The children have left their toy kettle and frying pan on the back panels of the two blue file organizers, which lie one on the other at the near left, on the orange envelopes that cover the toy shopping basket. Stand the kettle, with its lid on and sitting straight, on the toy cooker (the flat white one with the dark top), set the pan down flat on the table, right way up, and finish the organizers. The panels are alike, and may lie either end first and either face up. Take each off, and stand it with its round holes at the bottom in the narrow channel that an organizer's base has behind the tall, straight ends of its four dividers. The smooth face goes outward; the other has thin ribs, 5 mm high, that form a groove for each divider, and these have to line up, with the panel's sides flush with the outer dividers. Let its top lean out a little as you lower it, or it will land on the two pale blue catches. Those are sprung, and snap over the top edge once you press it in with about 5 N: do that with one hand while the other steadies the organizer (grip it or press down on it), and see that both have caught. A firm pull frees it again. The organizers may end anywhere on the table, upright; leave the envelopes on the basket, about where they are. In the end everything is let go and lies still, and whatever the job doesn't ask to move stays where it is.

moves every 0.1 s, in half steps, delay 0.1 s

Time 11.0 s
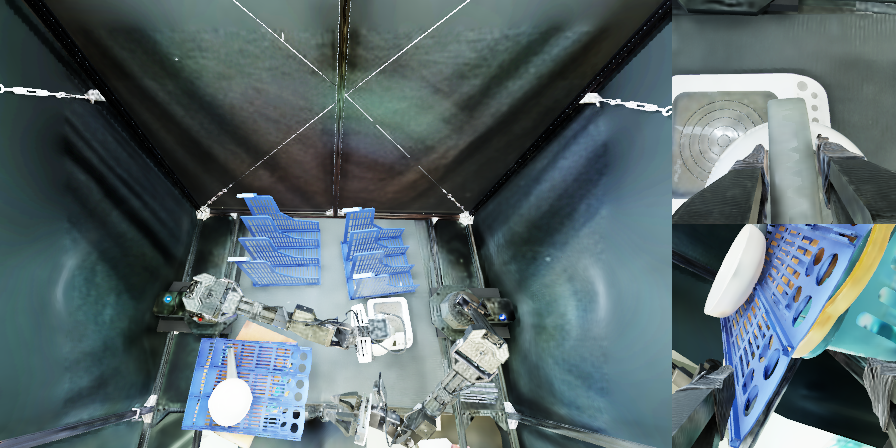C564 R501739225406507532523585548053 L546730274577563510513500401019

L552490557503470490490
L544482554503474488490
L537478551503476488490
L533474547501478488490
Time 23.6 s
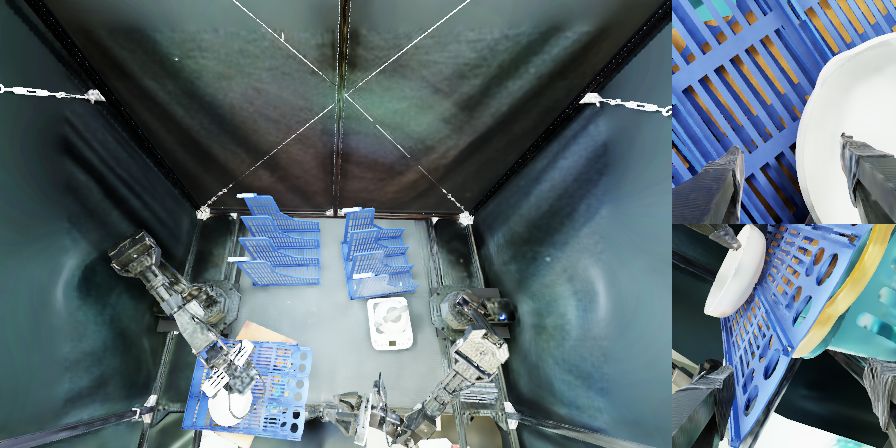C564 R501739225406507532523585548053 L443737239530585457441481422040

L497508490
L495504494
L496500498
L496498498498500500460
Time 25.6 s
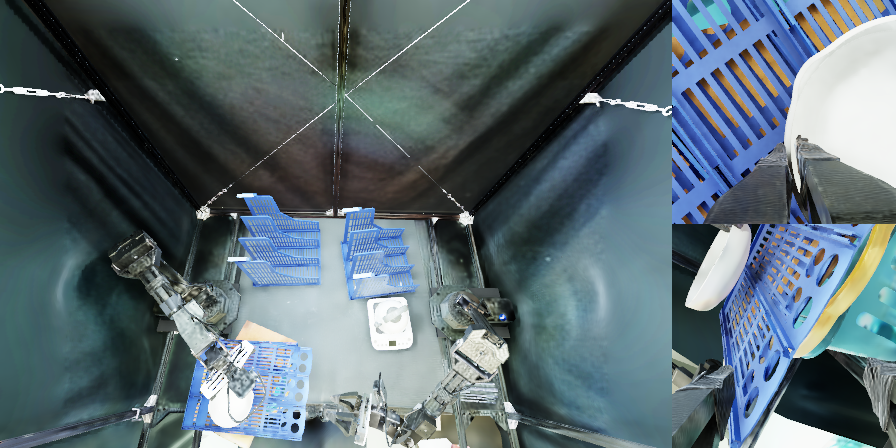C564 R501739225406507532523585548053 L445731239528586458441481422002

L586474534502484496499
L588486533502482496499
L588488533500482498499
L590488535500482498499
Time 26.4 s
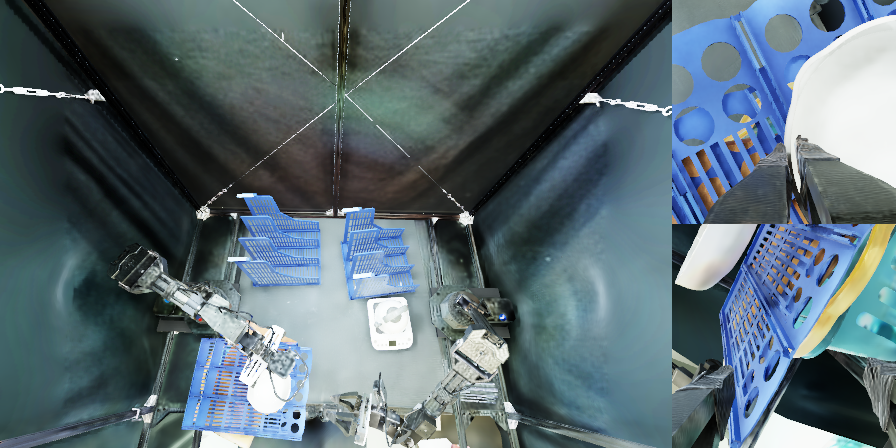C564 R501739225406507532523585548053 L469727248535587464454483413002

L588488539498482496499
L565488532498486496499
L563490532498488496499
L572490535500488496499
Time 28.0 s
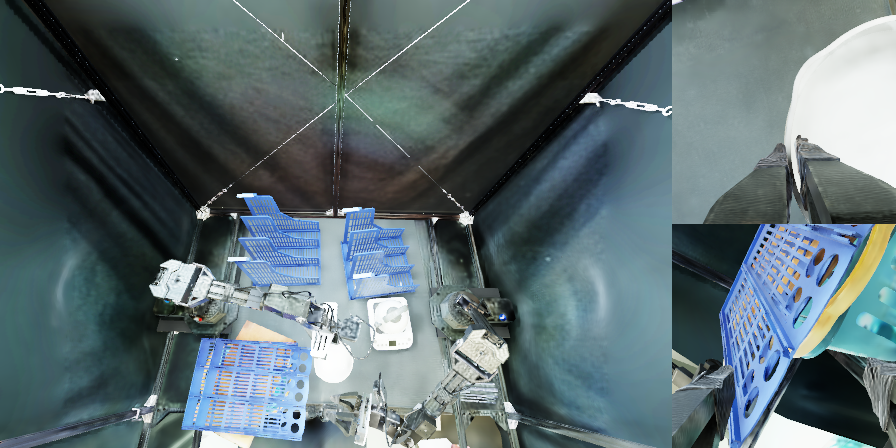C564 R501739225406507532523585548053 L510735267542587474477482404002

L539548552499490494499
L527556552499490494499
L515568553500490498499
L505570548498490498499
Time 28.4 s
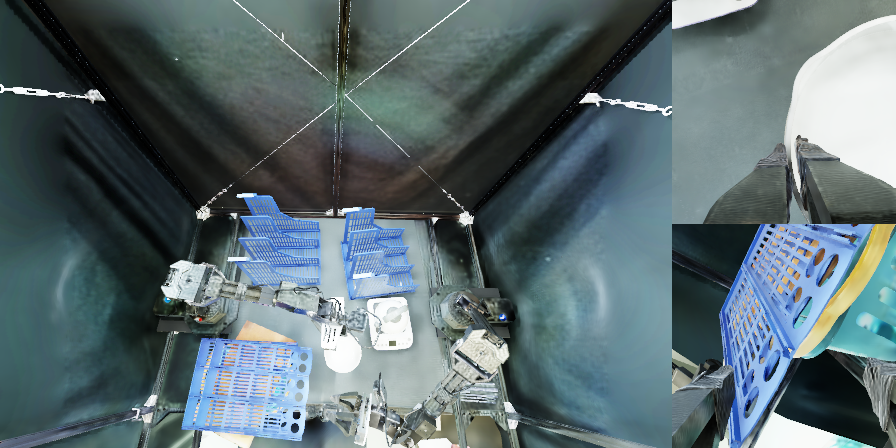C564 R501739225406507532523585548053 L516745273544586476480483403002

L497570547498492498499
L494570545498492498499
L497542534500492496499
L493538531500492496499
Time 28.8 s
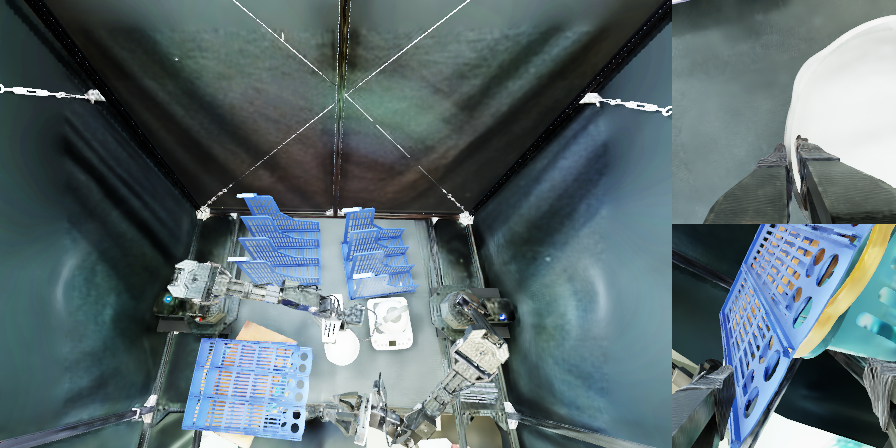C564 R501739225406507532523585548053 L516758278545586476483482403002

L489538527500492498499
L489538527500492498499
L491532527500492498499
L494524525500494498499
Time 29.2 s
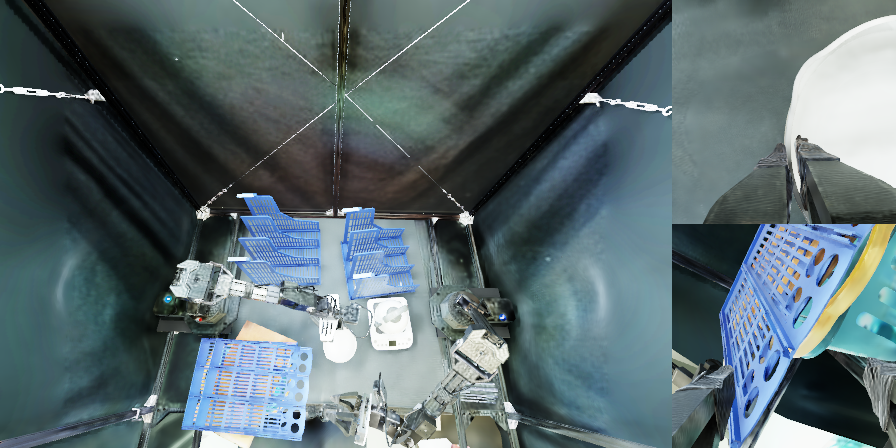C564 R501739225406507532523585548053 L513766280545586477485483403002

L496518522
L496514522500494498499
L494512523
L496510520
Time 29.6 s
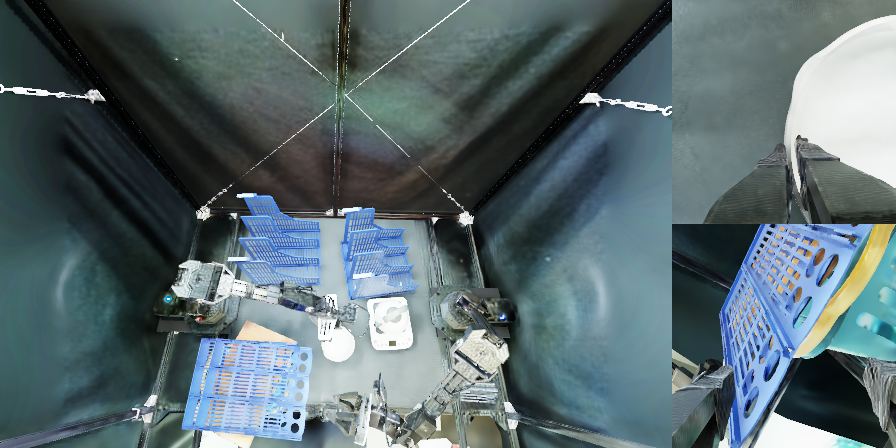C564 R501739225406507532523585548053 L512770280546586478486483403002

L496510520
L494512521
L496506520500494498499
L500500518500494498499
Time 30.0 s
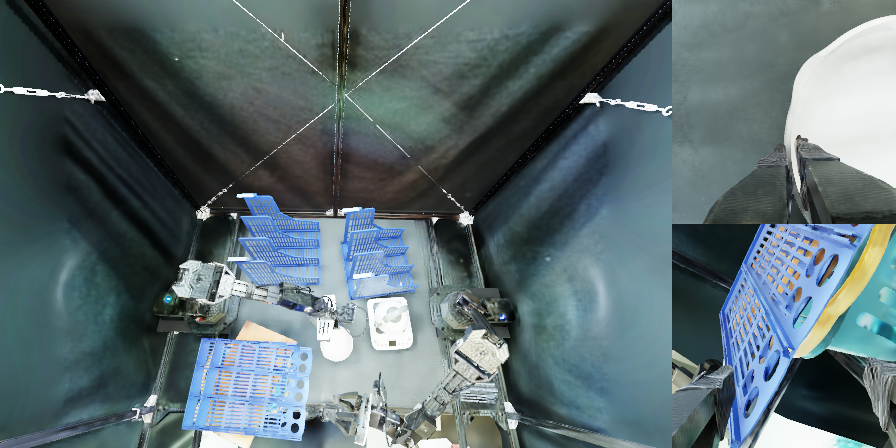C564 R501739225406507532523585548053 L511772281546586478486483403002

L502498520500494498499
L502498518
L502496518
L502494518
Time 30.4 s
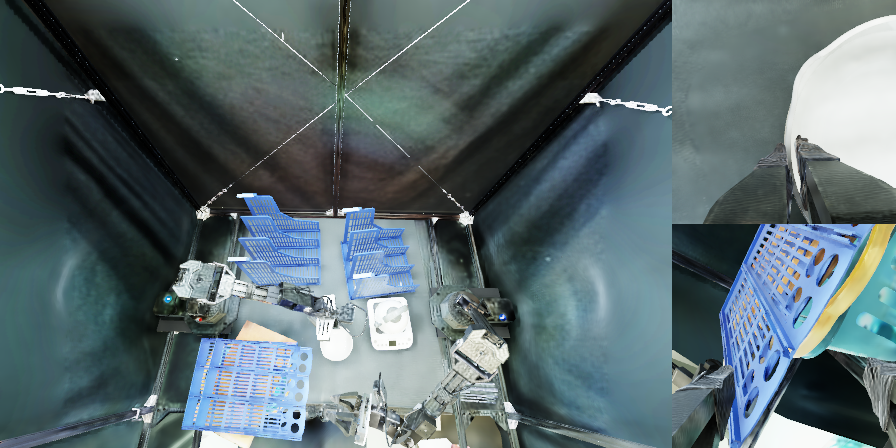C564 R501739225406507532523585548053 L511773281546586478486483402002

L501494514
L501494508
L502492504
L500494502
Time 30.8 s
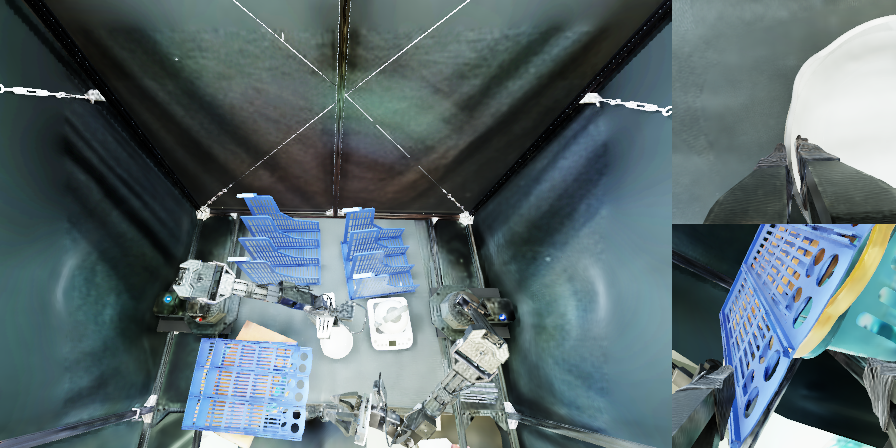C564 R501739225406507532523585548053 L511774283546586479488483402002

L500494502
L504492500
L502494500
L502494500
L502496500
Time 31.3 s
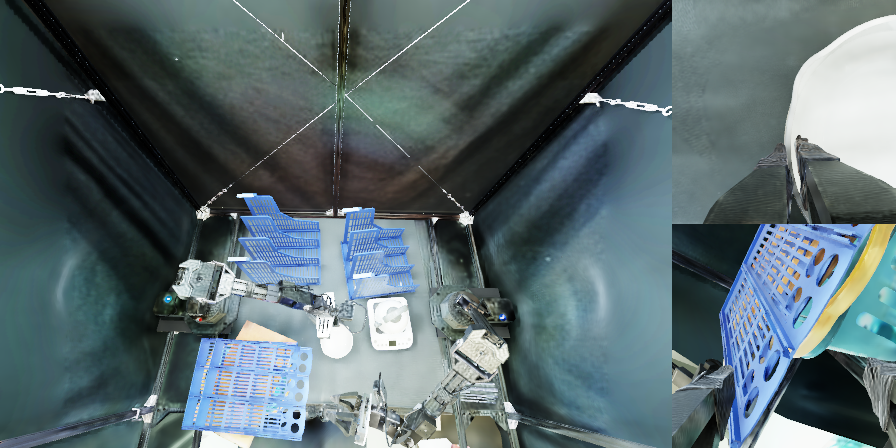C564 R501739225406507532523585548053 L511773283547586479488483402002

hold
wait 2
R489508507485500508500 L500516500
R479516514469500515500 L502534500
R472526519460500520500 L498546500
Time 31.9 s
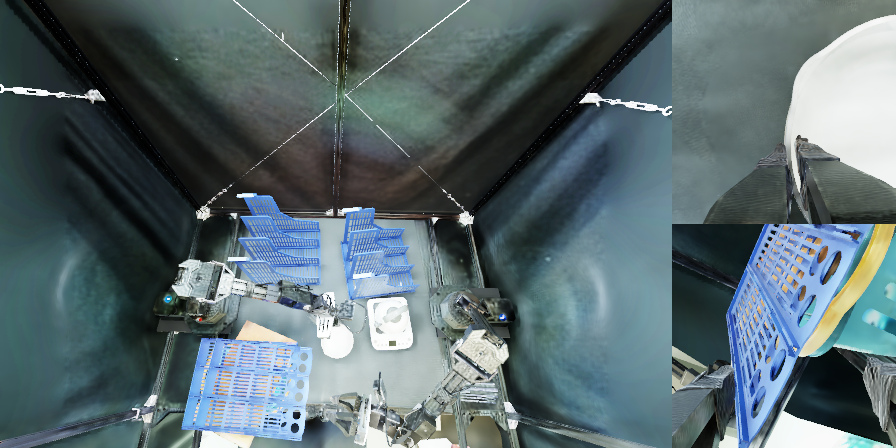C564 R501739225405506531520588542053 L512773283548585479488483402002

R467532527460500522500 L494556501
R466532525466500518500 L494544501
R466526523469500515500 L494532501
R460518522477500510500 L492524501
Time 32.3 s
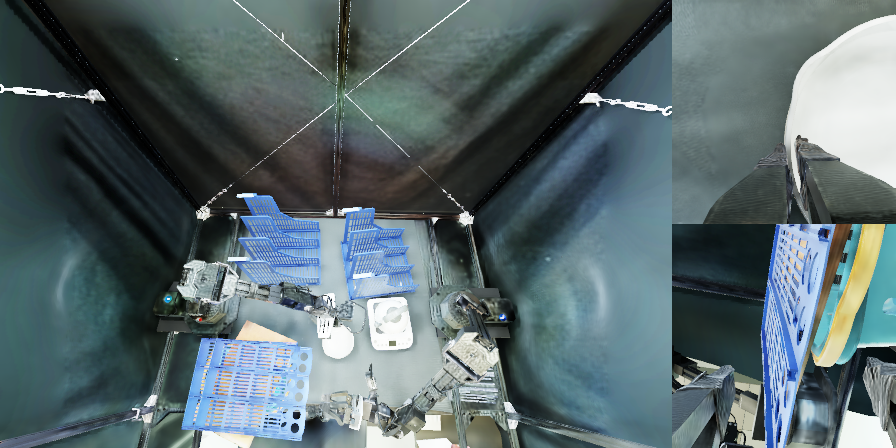C564 R495742228405502530507598518053 L512777283549585479488482402002

R450508521483500508500 L492522501
R444500520486500505500 L492522501
R440498520486500505500 L494518501
R443496518486500505500 L498510500
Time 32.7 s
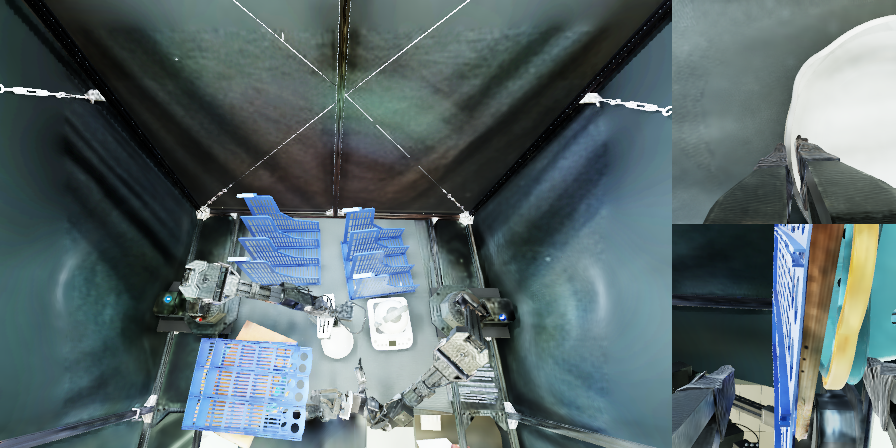C564 R487744231405501530503600507053 L511779283548585479488482402002

R443496518486500505500 L498506500
R465496510492500503500
R482496504
R494496501498500502460 L498502500500500500529
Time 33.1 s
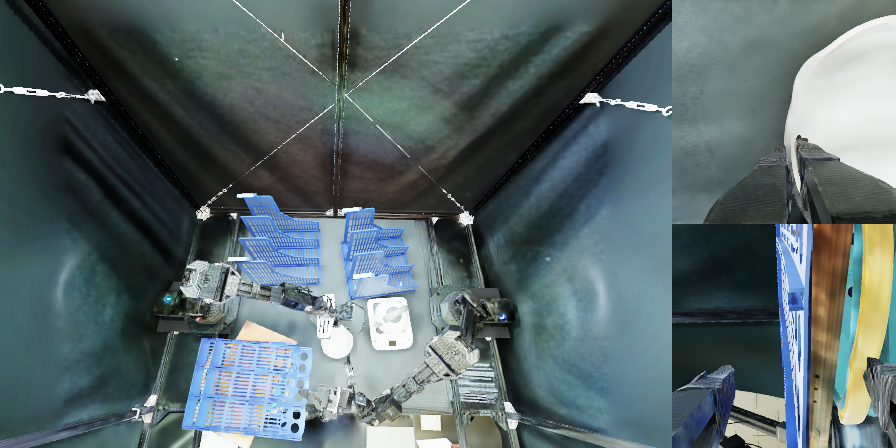C564 R479744234405500530501600501053 L511780283547586479488483402002

R496496498498500500460 L498502500500500500529
R498496498498500500461 L500502500500500500520
R498496498500500500480
hold
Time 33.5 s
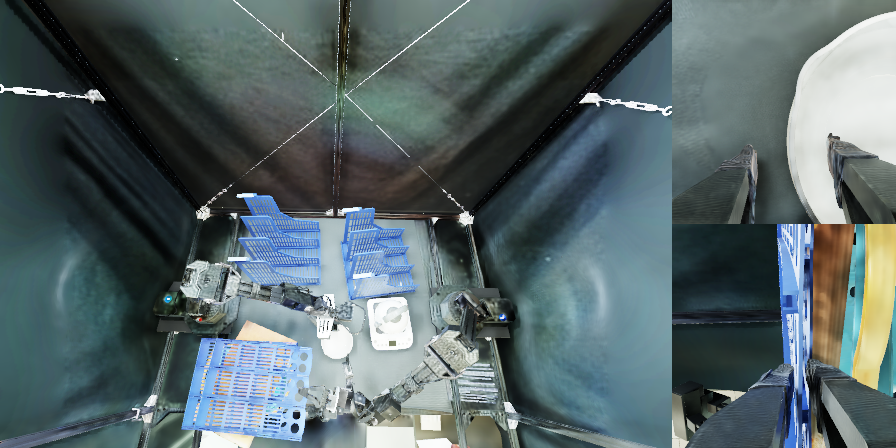C564 R479744234405501530501600500003 L511780283547586479488483402029

hold
hold
hold
hold
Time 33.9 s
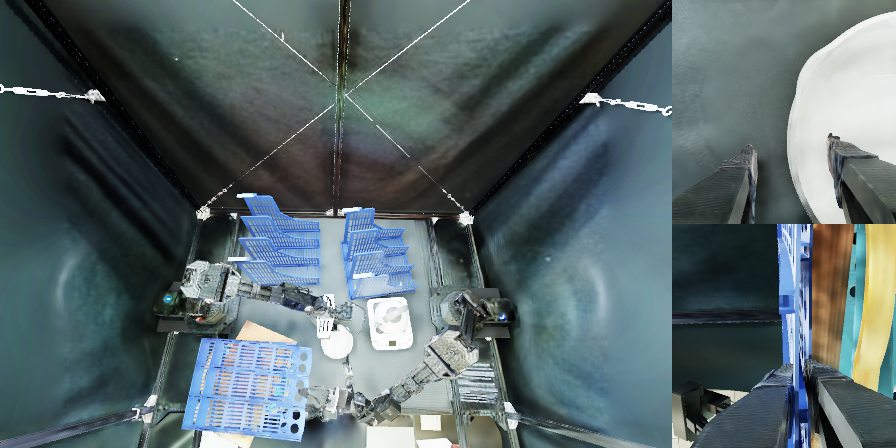C564 R479744234405501530501600500002 L511780283547586479488483402029

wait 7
L481468510500498500500
L462438518498496500500
L433410531496480500523
L415400537494466499523
L402406524494460497513
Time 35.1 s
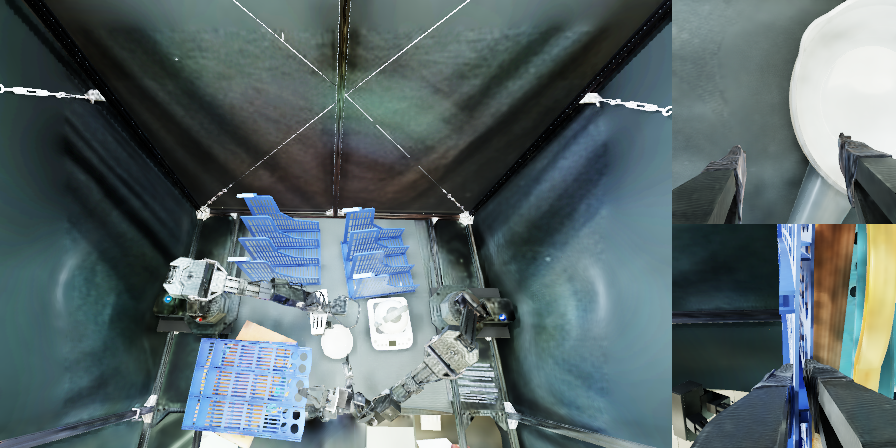C564 R479744234405501530501600500002 L504770287548586481496481402045

L397412510494458497500
L395424492493462495500
L395432478493468493500
L397438474493470491500
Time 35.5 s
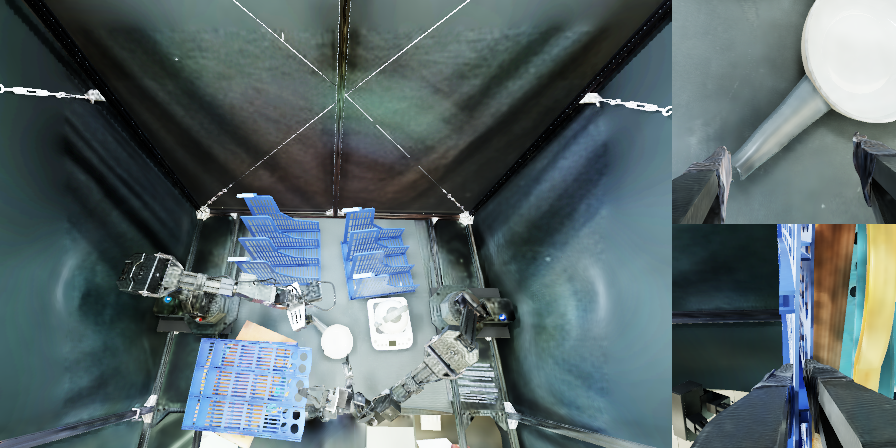C564 R479744234405501530501600500002 L487754289555583491524474407051

L401438476493470491500
L407436475495472488500
L411434479495472488500
L422426480497472488500
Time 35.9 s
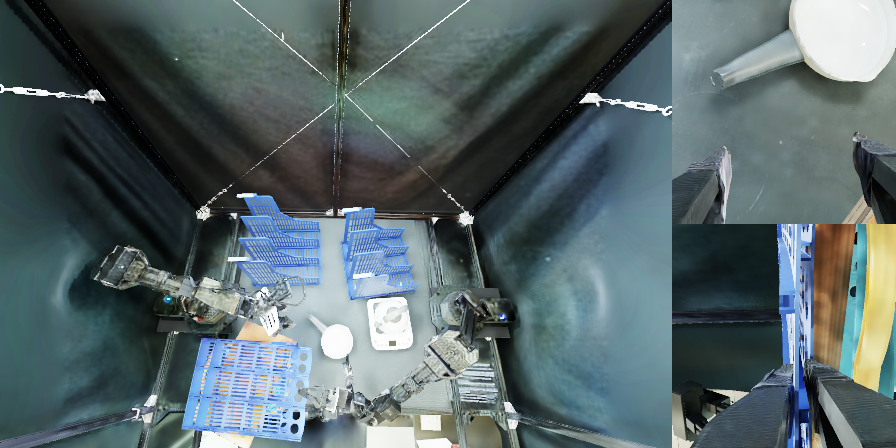C564 R479744234405501530501600500002 L470741285562578498542464417051

L430420481499474488500
L444412480501474486500
L454402481501474486500
L462398480502476484500
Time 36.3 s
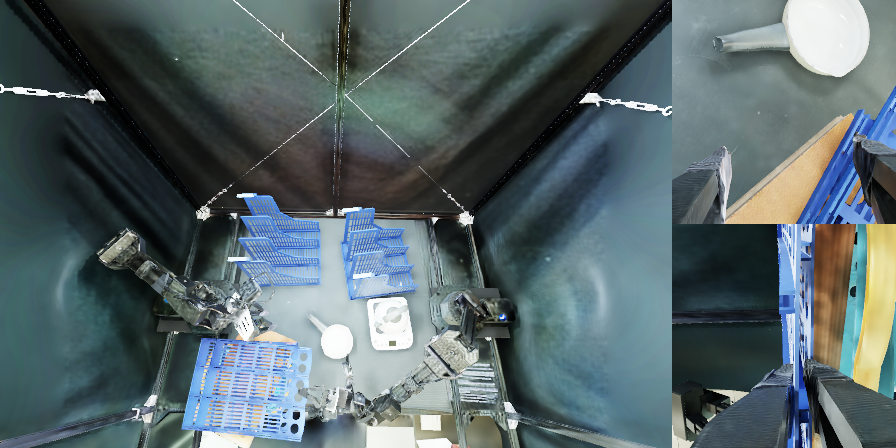C564 R479744234405501530501600500002 L458727281567574506554457428051

L464398480502474484500
R510476501501500510499 L465396475502472480500
R520450500502500520499 L467394473502470478500
R542438514502504524499 L474388462503464474500
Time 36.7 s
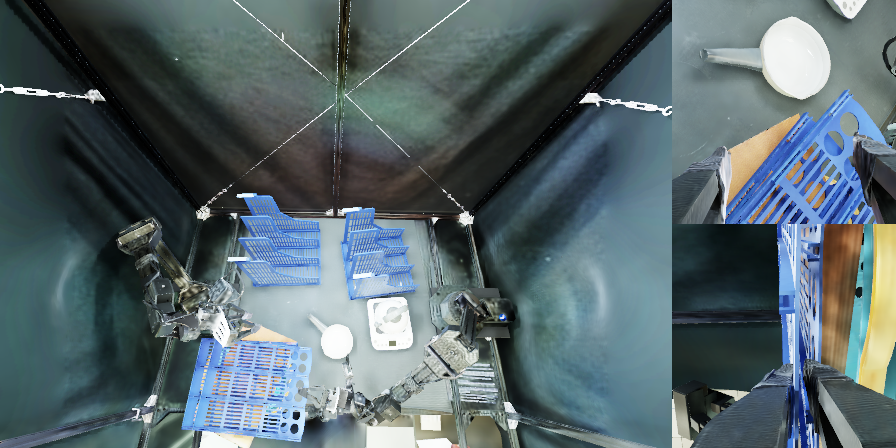C564 R479742235405498531498600501002 L451709278573566516561448440051

R561428524503504526499 L481380454503458468500
R578424534502506524499 L502390440505458465500
R587424544502508524499 L518402434505458465500
R593428549502508524499 L528428441505464469500
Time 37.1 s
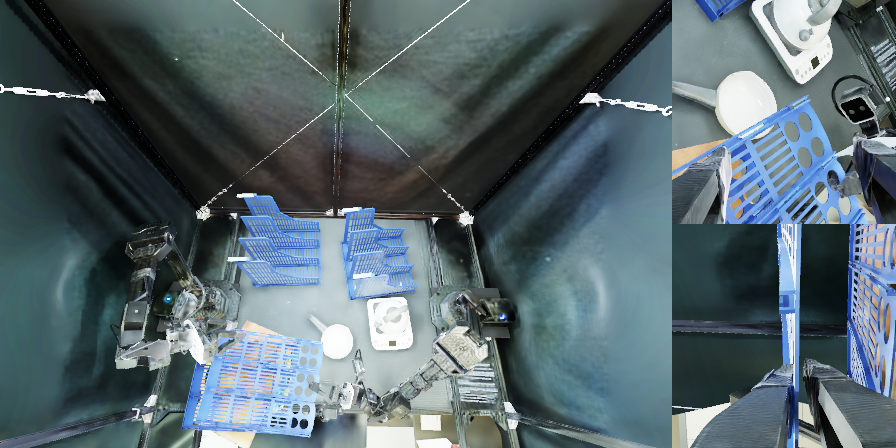C564 R489732239407484534485599503002 L449689270578553534563437455051

R597432549502508524499 L529448451506472475500
R598434551504506522499 L519470468505484485500
R596436551504506522499 L509486485503492492500
R594440551504506522499 L504496496502494496500
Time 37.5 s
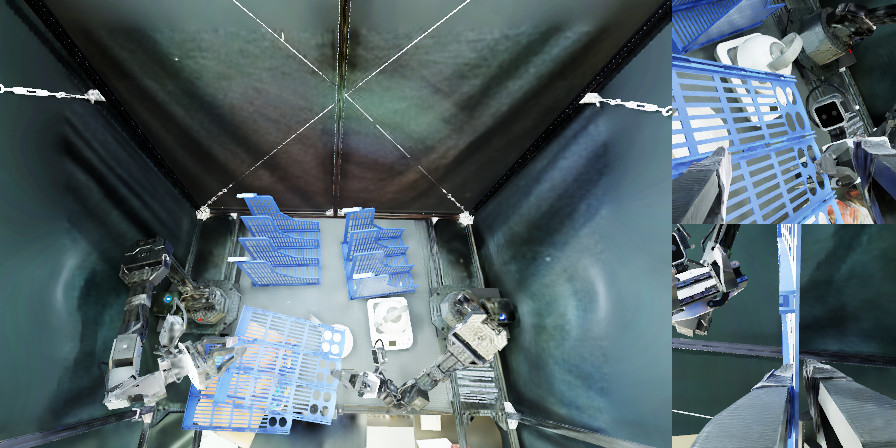C564 R504720248412471539472596507002 L452681262578544545561430463051

R592446551504506522499 L504498498
R579456542504504518499 L504498496
R566464536503502514499 L502500496
R542482522501500508499 L502500498
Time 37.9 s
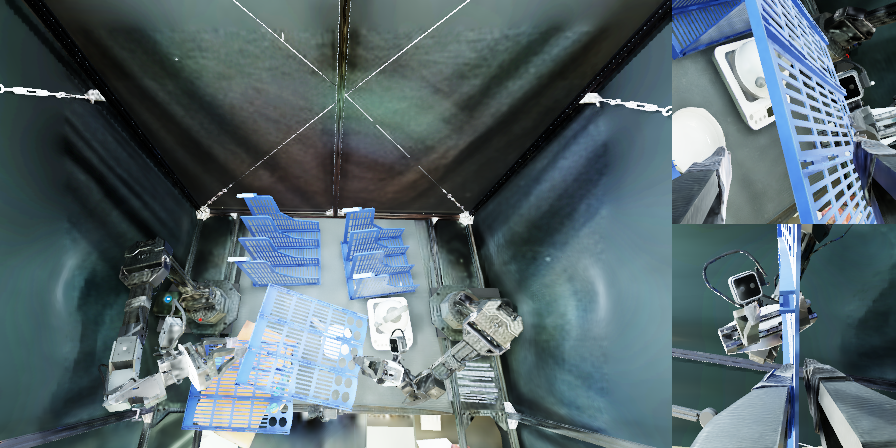C564 R517711256418461542461592509002 L453681262578543546561429464051

R521496510
R510504501
R506508501
R508506499
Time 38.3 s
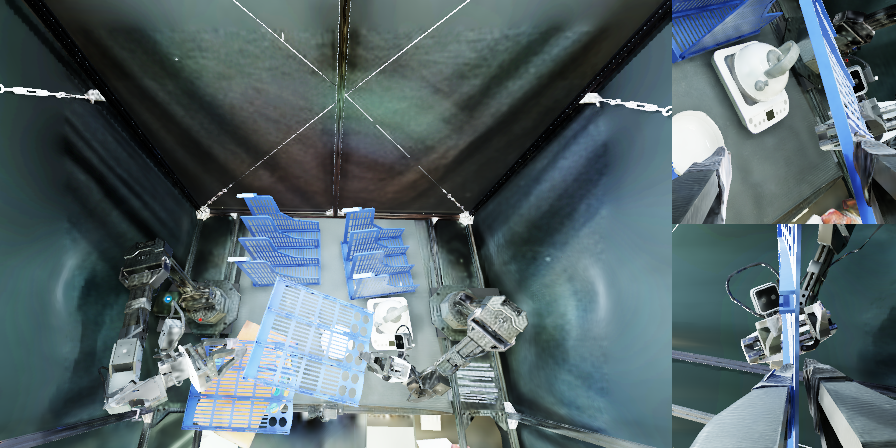C564 R521708258420458542458590510002 L453681262578542547561429464051

R508506499
R504506500
R502504502
hold
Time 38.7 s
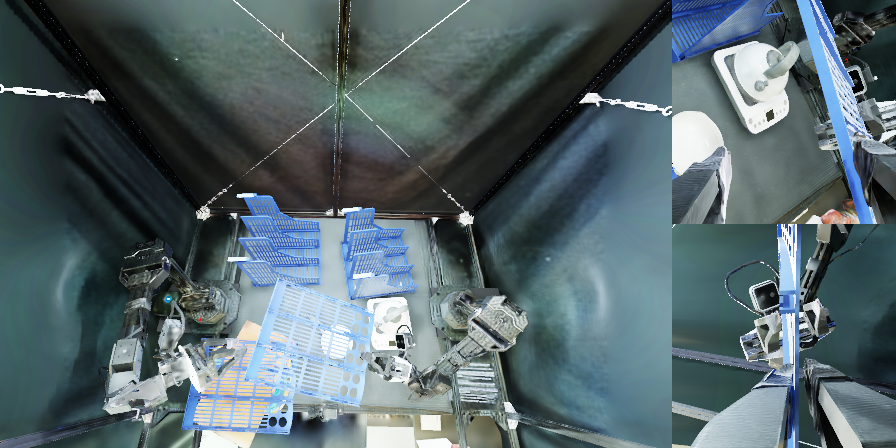C564 R522709258419458541458590510002 L453681262578542547560429464051

hold
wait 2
L508496501489496489500
L517492504478490476500
L523490508473486469500
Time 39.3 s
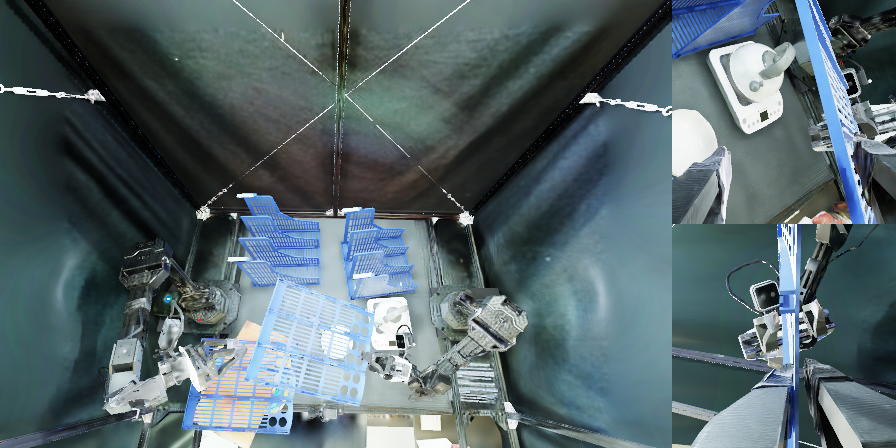C564 R522709258419458541458590510002 L454680262578541547558425469051

L523488510473484467500
L526494516477488474500
L530500519484492480500
L539508528491496489500
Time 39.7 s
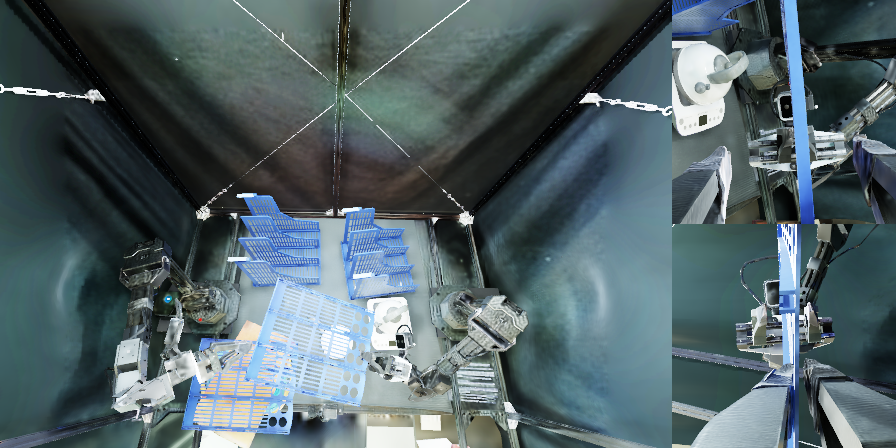C564 R522709258419458541458590510002 L458678262581534548545412487051

L545516532497498494500
L548520535
L548522535
L546522534
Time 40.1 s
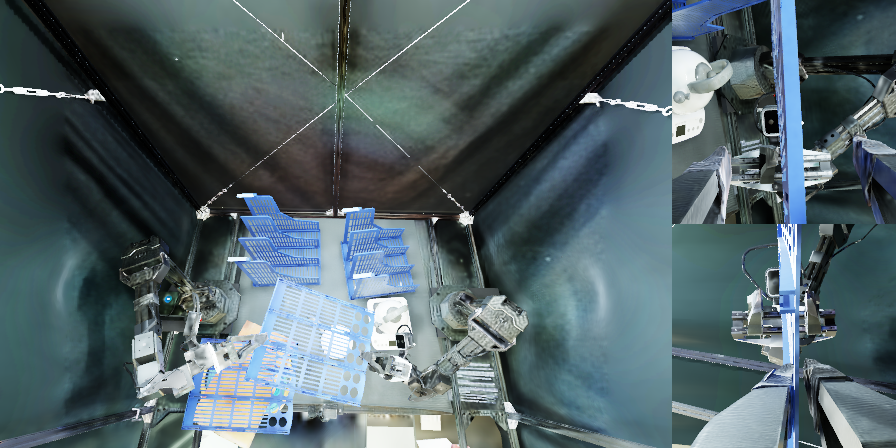C564 R522709258419458541458590510002 L466681267581532548542410490051

L544520534
L526514521
L511506513
L500504504500502502460
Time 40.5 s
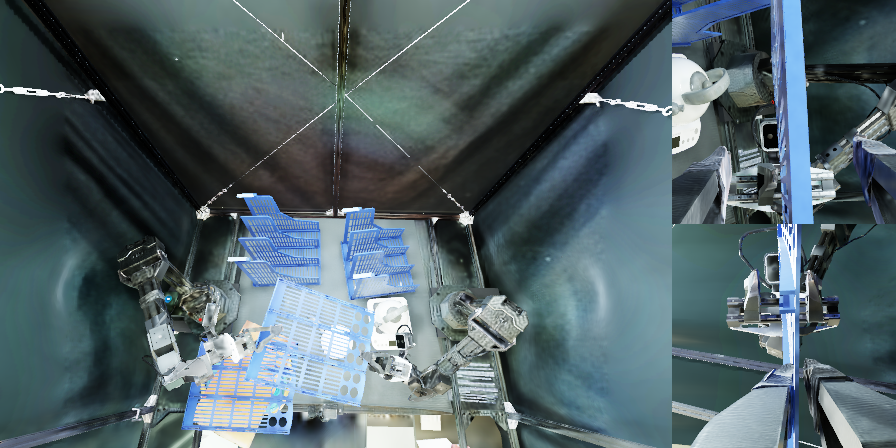C564 R522709258419458541458590510002 L473683271581532548541409491051

L496504504500502502460
L497502506502500502462
L497500506502500500481
L498500504
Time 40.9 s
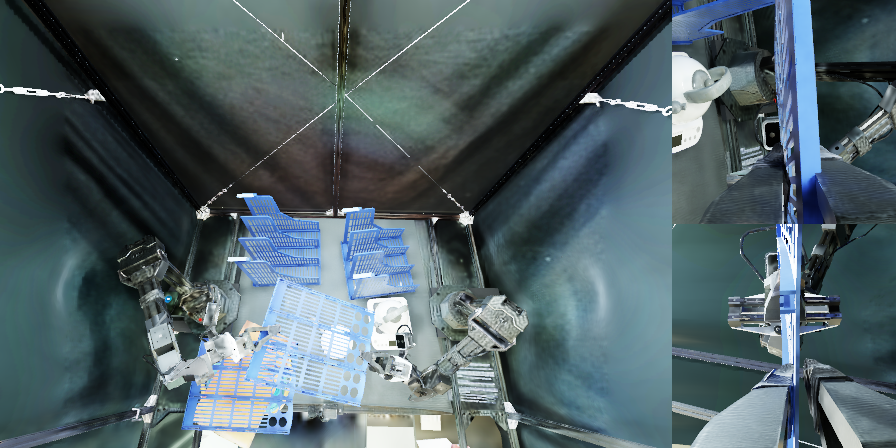C564 R522709258419458541458590510002 L473684271581533548542410491004

hold
hold
hold
hold
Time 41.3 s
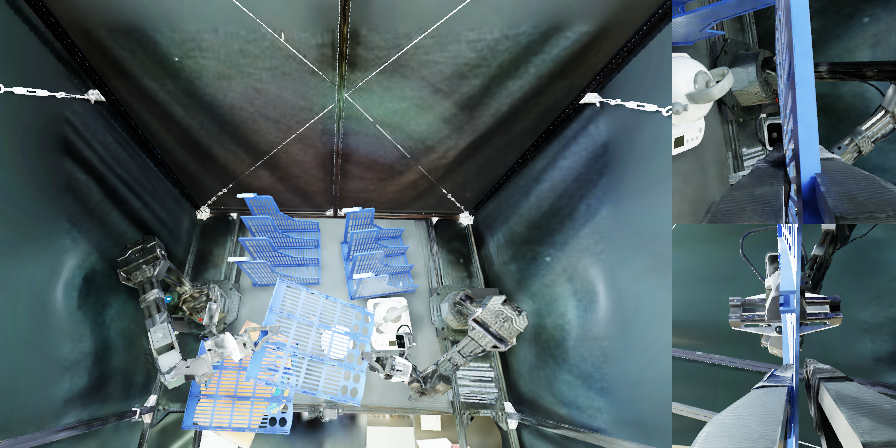C564 R522709258419458542458590510002 L473684272581533548542410490004

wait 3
R500500498502500500529
R500500498500500500529
R500500500500500500520
hold
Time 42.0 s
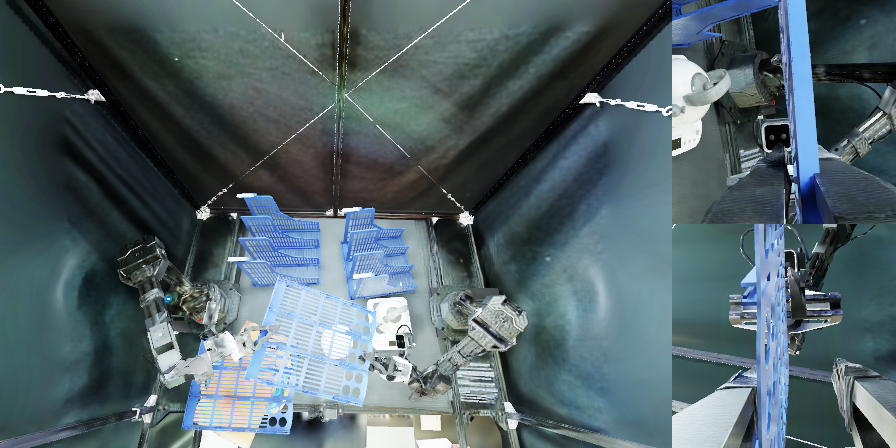C564 R522709258419458541458590510028 L473683272582532548542410490003

hold
hold
L500504498
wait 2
R529516487
R558530472502500498500
R570528481511494489500
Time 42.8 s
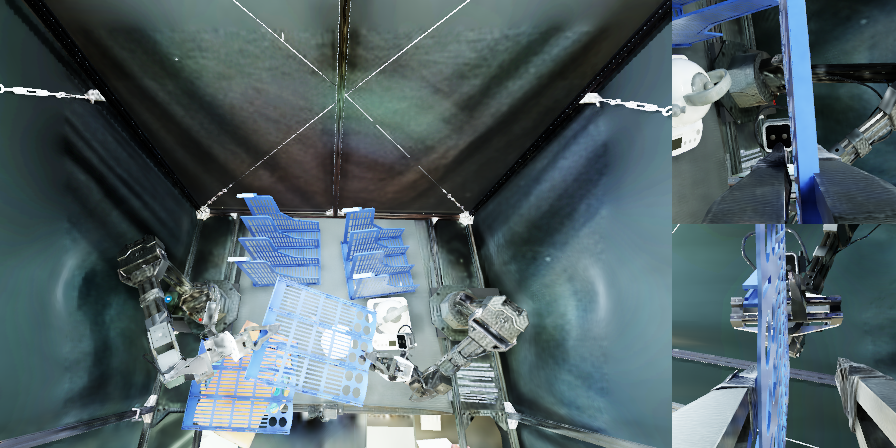C564 R525710258420458542458590510029 L473683272582532548542410490003

R570518497522488480500
R554498533529486473511 L491494511497498510498
R541490552533484469511 L480484524494496521498
R528488556533482469506 L476476539491492529498
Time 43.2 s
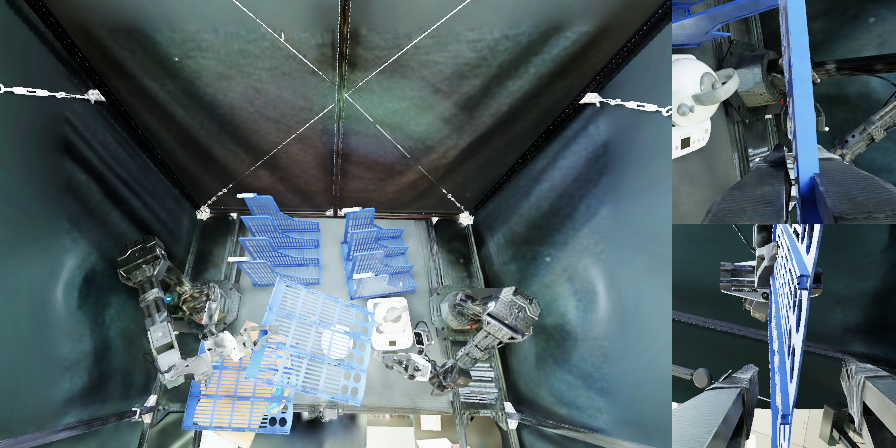C564 R536712258412464530468593520036 L472684273580536548546412490003

R520494554533482469500 L477476547489490533498
R512498559535484468500 L481484550490490537498
R510500557535484470500 L485490552490490541498
R510504555535484472500 L493496555492490539498
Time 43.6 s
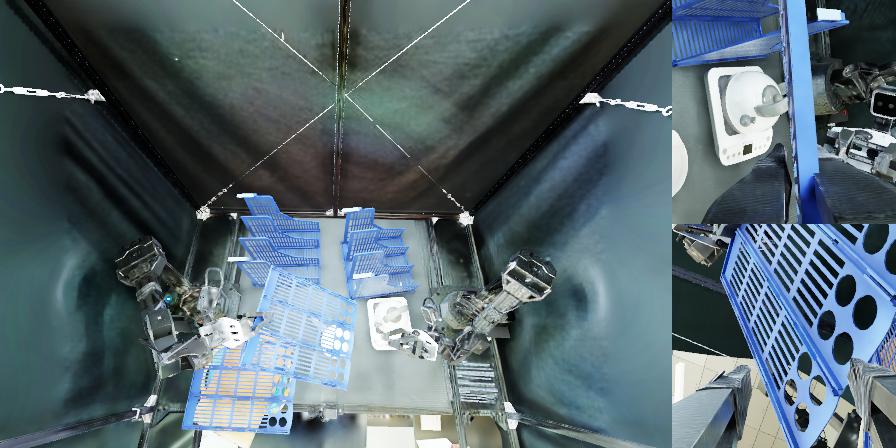C564 R540709268404476514483592536039 L468682280567554550564424495003

R509506551534486475500 L504500556494488537498
R509506547534488477500 L516502561497488532498
R508504541534488477500 L524504564501488528498
R506500540532490477500 L531504569502488524498
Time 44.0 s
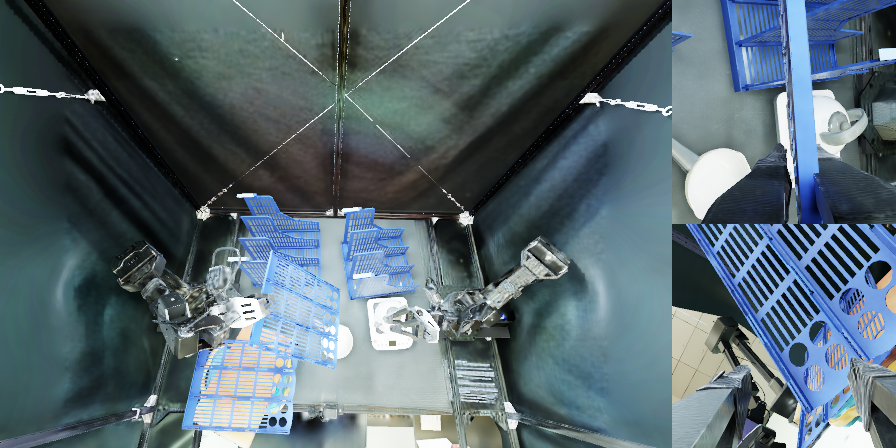C564 R542708277401488503491584553039 L469682291550568554580440501003

R504498538532490477500 L533506573502488522498
R499486534530492479500 L538508579504488522498
R495476535530492481500 L540508582504490520498
R495468535530492481500 L539510585506490520498
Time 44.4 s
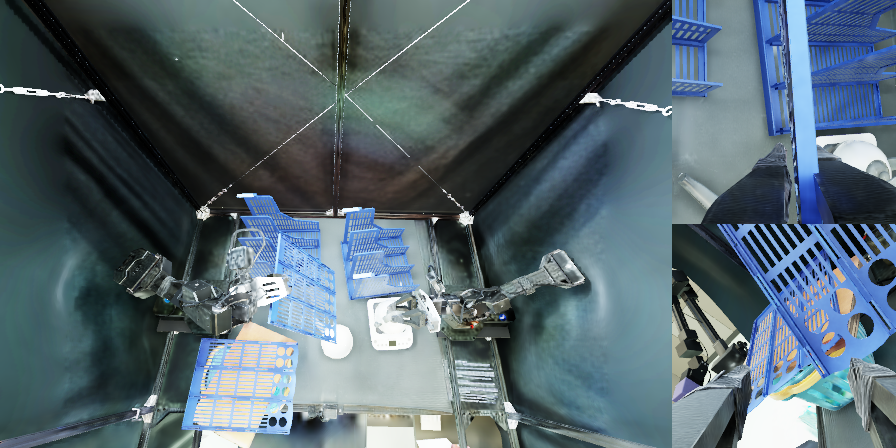C564 R545707284400501496498572569039 L474684304535573559588453505003

R496464539532492479500 L539510587506490518498
R498462542534492477500 L536508583506490516498
R498460542532492477500 L534510581504492516498
R499460548532492475500 L529508571503494512498
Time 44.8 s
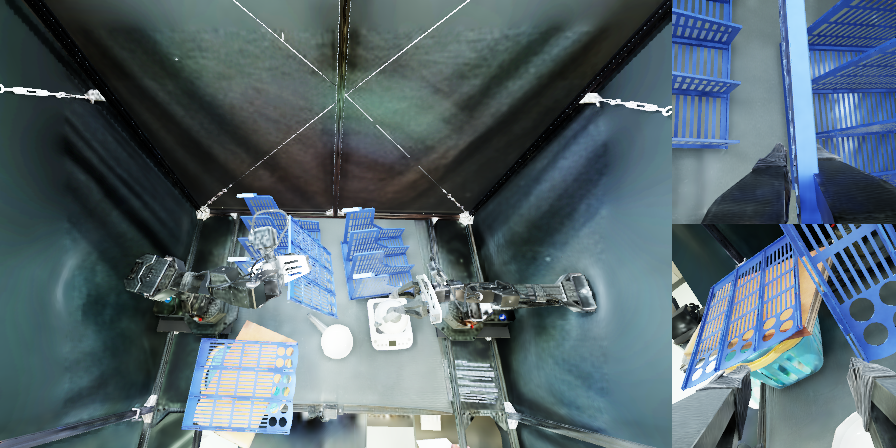C564 R546702291401515492502555584039 L481687319522574564593465509003

R501462552533490473500 L526506564503496510498
R505472566535490466500 L521502550503496506498
R508478576535488464500 L516502541502496504498
R513492591534486460500 L510496523
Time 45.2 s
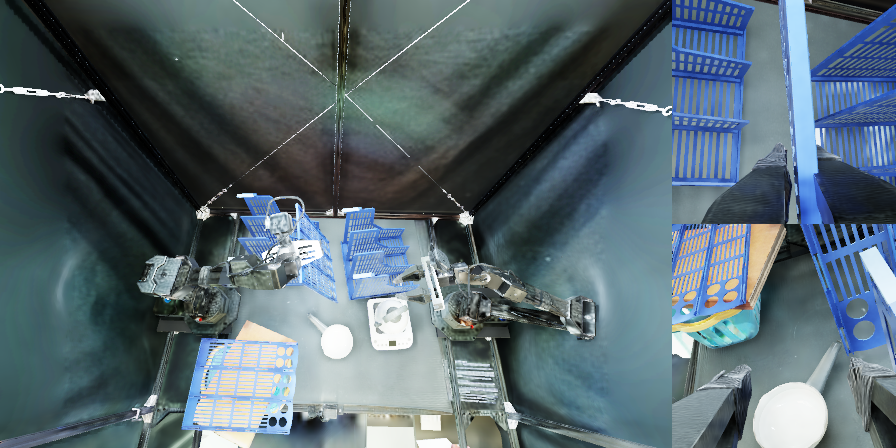C564 R548697300406534493504532595039 L485690330514574566595472512003

R516500603534484458500 L505492512
R519512613532480459500 L502490504
R522520618528478459500 L502490504
R516524601519480468500 L500490504
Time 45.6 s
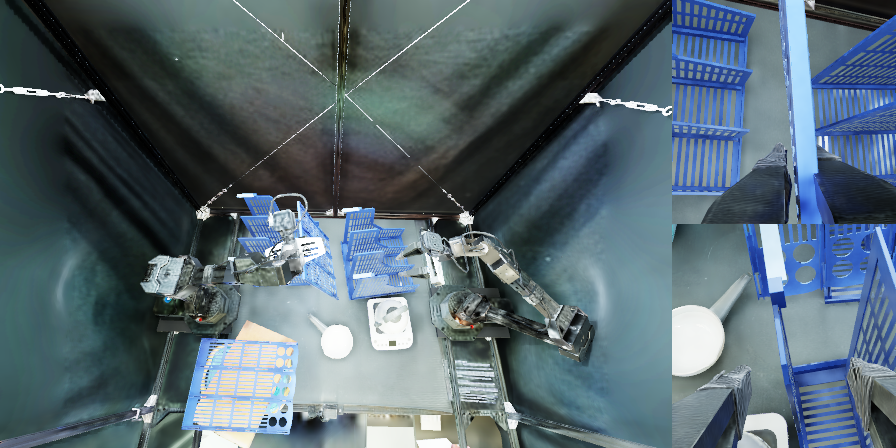C564 R553699318419559495498505600039 L485690331513574566595473512003

R510524583512484475500 L502490504
R501510548505492487500 L500492502
R496500524 L500496502
R493494511
